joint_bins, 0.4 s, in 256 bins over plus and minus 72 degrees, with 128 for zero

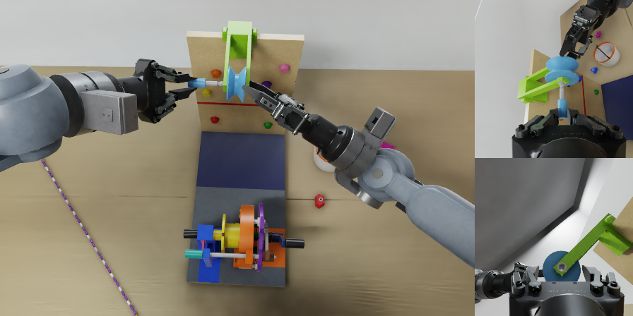R joints -4 38 -47 92 119 4 -42, 557 -15 371, 40 85 35, 71 -5 -70, 67. L joints -86 -43 116 -113 -56 9 15, 559 77 375, 59 -54 -60, -70 3 -72, 14. Camera 152 1 913, 45 0 -90, 0 -100 0

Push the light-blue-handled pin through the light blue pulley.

128 128 128 128 128 128 128 164 128 127 127 128 127 129 127 0
